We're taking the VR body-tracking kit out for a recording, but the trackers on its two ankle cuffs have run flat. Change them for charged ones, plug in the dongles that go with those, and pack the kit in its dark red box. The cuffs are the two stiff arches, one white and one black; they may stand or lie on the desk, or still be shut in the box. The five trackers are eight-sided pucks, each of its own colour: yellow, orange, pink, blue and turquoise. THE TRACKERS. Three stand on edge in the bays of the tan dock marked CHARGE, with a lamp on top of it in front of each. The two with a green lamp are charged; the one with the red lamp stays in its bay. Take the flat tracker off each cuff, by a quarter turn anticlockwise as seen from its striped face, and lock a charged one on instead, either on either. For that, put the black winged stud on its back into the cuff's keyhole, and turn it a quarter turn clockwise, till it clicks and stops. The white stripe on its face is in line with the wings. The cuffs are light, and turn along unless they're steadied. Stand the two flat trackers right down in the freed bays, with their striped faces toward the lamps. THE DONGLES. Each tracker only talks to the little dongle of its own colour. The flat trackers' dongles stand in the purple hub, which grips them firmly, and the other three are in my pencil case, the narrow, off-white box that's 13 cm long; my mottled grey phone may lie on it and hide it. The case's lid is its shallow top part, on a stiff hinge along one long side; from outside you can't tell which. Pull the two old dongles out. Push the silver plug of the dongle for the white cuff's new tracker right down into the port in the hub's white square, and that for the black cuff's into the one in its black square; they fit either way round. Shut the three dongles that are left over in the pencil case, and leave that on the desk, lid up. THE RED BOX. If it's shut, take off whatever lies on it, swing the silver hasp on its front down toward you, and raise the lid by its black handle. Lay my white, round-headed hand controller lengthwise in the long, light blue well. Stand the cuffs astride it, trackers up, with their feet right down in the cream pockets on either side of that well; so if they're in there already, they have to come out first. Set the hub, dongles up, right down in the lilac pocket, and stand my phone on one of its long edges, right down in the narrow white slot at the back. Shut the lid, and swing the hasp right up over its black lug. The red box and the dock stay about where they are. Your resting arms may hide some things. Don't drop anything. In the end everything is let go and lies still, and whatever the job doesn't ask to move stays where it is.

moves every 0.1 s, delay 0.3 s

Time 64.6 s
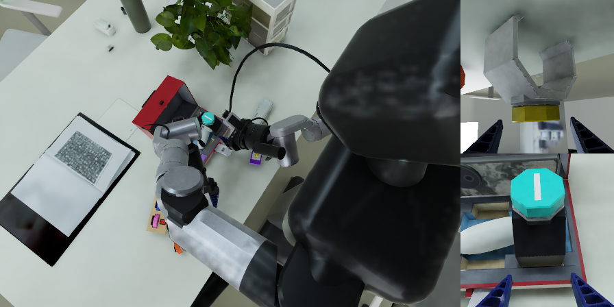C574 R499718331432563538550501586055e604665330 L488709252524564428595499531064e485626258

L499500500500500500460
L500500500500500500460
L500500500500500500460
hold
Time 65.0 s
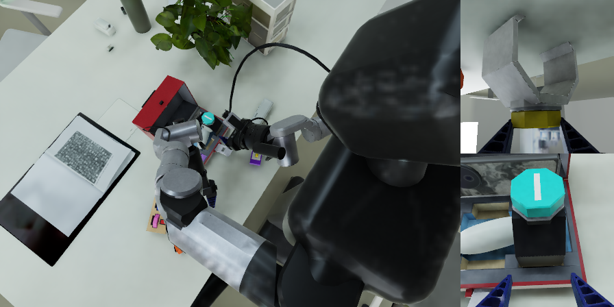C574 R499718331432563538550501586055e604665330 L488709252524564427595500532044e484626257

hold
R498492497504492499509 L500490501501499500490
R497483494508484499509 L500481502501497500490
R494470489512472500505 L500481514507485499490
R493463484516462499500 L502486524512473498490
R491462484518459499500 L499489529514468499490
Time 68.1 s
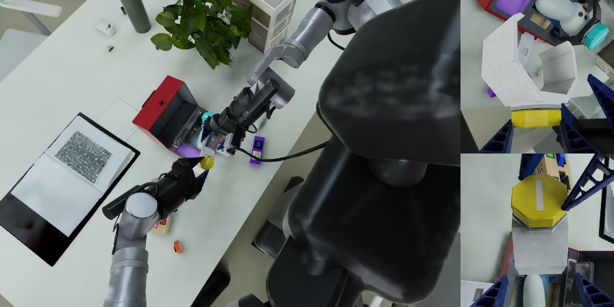C574 R487698307444571459418449524063e574619375 L487690293540567562471445578044e473610195

R501501501500500500460
R501501500500500500460
R501501500500500500460
R501501500500500500460
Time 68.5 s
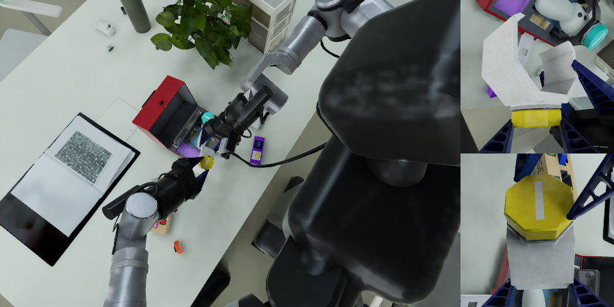C574 R485700306444572459417449524048e571622373 L487690293540567562471445578044e473610195

R503503499495504498490 L500500500499496495490
R505505497491508497490 L500500500498493491490
R507506496488511495490 L500500500496490487490
R509507495485513494490 L500500501494488484490
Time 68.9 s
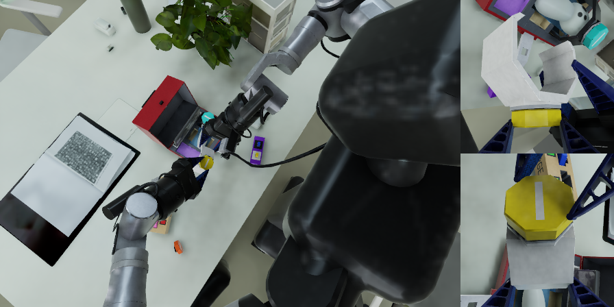C574 R486701306444571458418450525048e572623373 L487690292540567562469445578044e473610195

R510507493483516492490 L500500501492486483490
R511507492482518490490 L500501500491484482490
R513505489482519488490 L500500500489483481490
R513504488482520487490 L501500500487482481490
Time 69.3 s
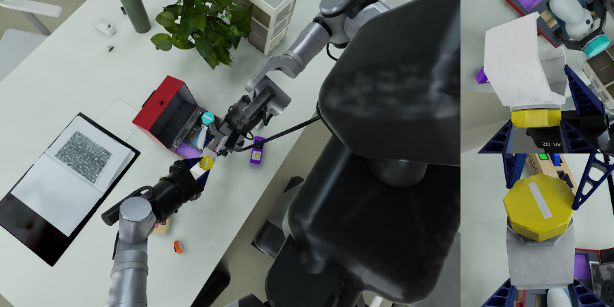C574 R489703304442568455420463548048e577628373 L487690292543563565447460575044e474612194

R511501488484519487490 L500500500486483484490
R511499488486518486490 L500499500486483486490
R509497489489517487490 L500499501488485488490
R508497490491516488490e505517488 L501499500489487490490e499492500
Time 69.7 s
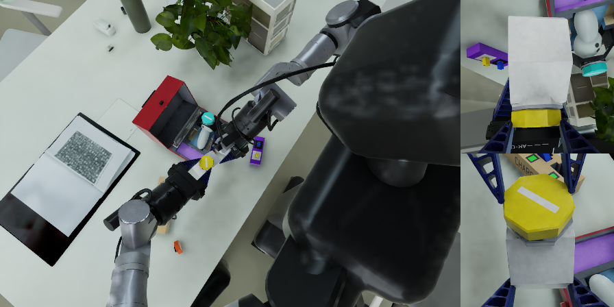C574 R495705299441567455437497577048e583637369 L488690292544562565420495559044e474611194

R506497492493513490490 L500499500490488493490
R504496493494511492490 L500499501492490495490
R502497496497506496490 L501499501496495498490
R500498498
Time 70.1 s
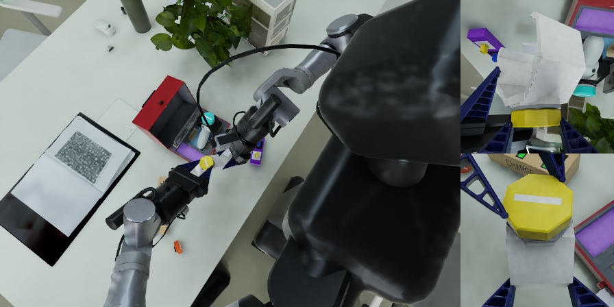C574 R498704295444572459458518589048e585642366 L488690292540566563410517539044e473607195

hold
hold
hold
L498494501
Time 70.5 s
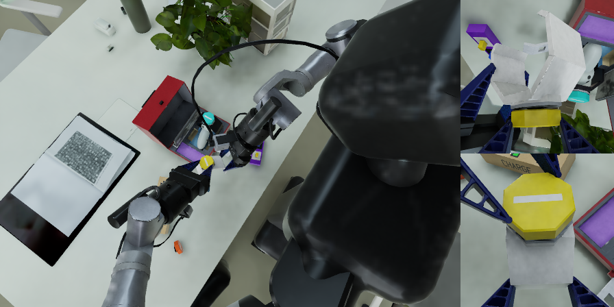C574 R499704294445573460463522590048e585644364 L488690292539568562409520535044e473604195

L497488502
L492484498498505505490
L487484494496509509490
R506500510 L479498492492516519490
R513500520 L473513490488522528490
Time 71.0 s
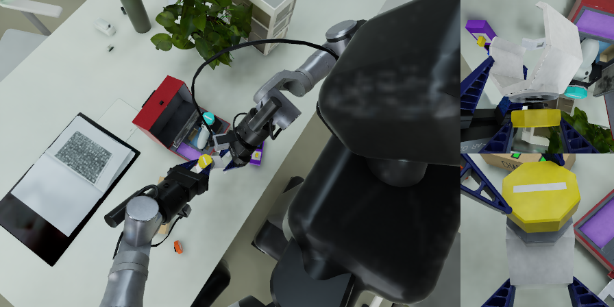C574 R499704294444573460463522590048e585644364 L487687292539569561409519536044e472602195

R514501523 L473516491488525531490
R512500518 L473517490488525530490
R506500510 L475517489487525530490
R502501504 L475517490487525530490e497499525
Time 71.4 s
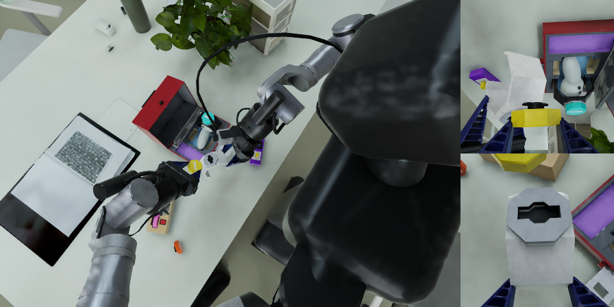C574 R503703300444573460463522590048e590641367 L476689287523589538421495561044e470593204

L476517490487525530490e497509522
L477518490487524529490
L478518490486525529490
L476518489486525529490e499525520
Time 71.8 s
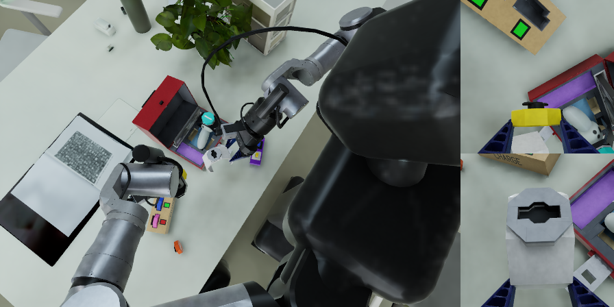C574 R504703302444573460463522590048e592639369 L464696283494598518450481585044e469590214

L477518489487524528490e499536512
L481521488488522526490
L488522491491515518490
L494524492494508510490e504534500
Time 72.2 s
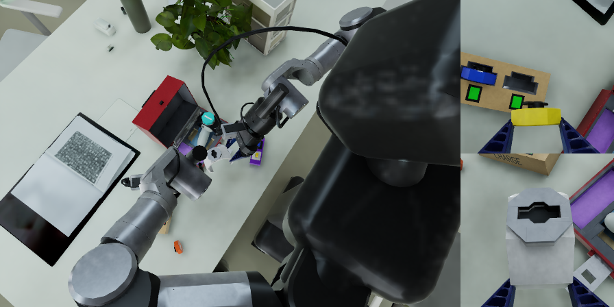C574 R504703302444573460463522590048e592639369 L452702279455589508493487599044e468597224

L495513496497504505490e502524493
L501506496
hold
hold
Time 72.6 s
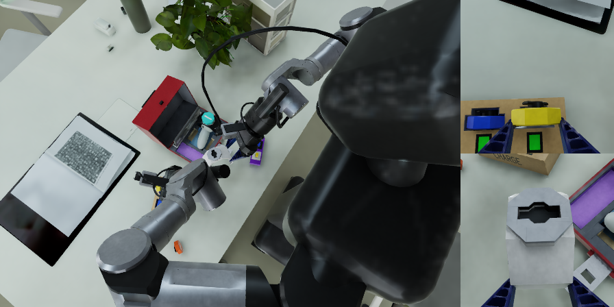C574 R504703302444573460463522590048e593639369 L448711276437577510515500599044e469610227

hold
L501502500
L503505500500500501490
L503507500e503518493
L501509499e504521489
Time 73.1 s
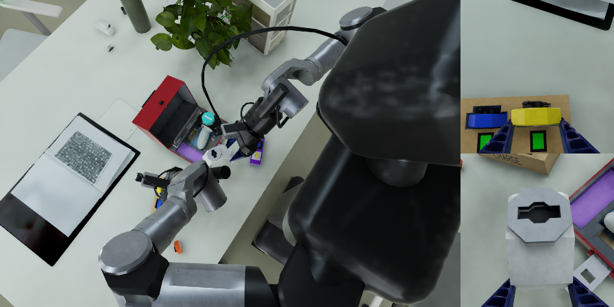C574 R504704302444573460463522590048e593639369 L447711276436577510515500599044e469612226

L500510498
L500508499
L501508500
L501509500e504514495
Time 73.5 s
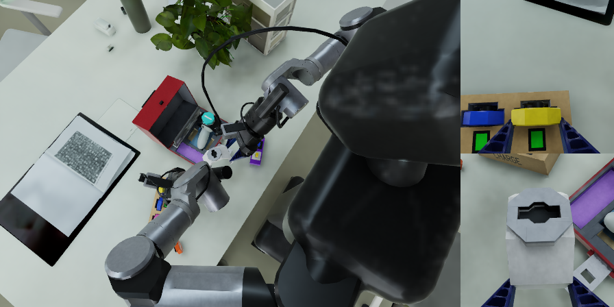C574 R504704302444573460463522590048e593639369 L448714276436576510516500599044e470617224

L501508500e504514493
L501507499
L501505500
L501505500
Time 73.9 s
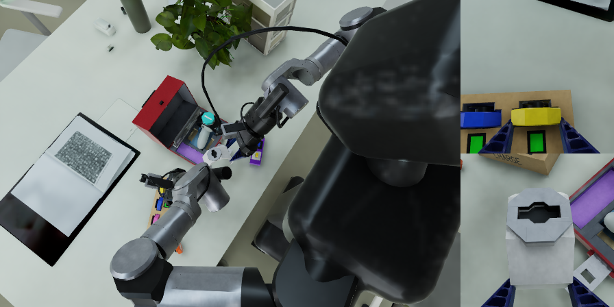C574 R504704302444573460463522590048e593639369 L448717276436576510516500599044e471621223

L501503500
hold
hold
hold
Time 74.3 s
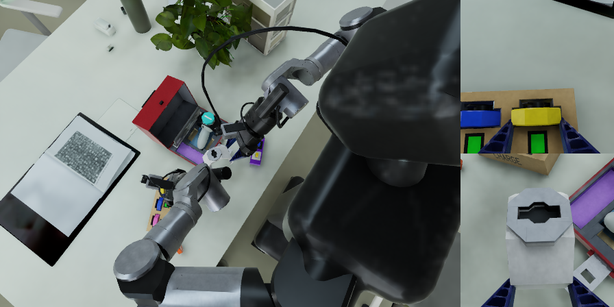C574 R504704302444573460463522590048e593639369 L448718276436576510515500599044e472623222

hold
L501501500501500500518
L501501500501500500518
L501501500500500500515
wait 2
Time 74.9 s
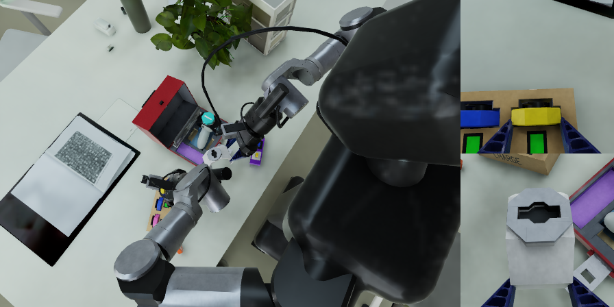C574 R504704302444573460463522590048e593639369 L448719276436576510515500599058e472623222

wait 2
L506492498
L513484497
L517480480500492500500
L518479462500485500500
